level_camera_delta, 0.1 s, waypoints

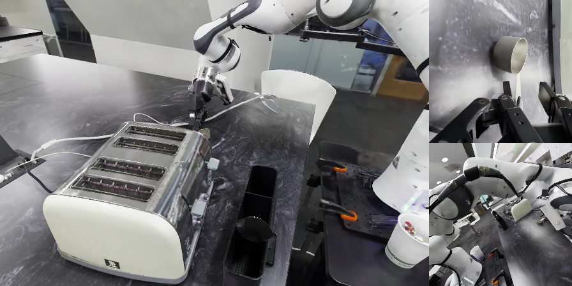R -56 425 719, -17 57 -81, -28 -81 -51, 38. Camera 464, 2 57 82, 100 -4 0

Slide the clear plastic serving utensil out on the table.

R526462547510506489505
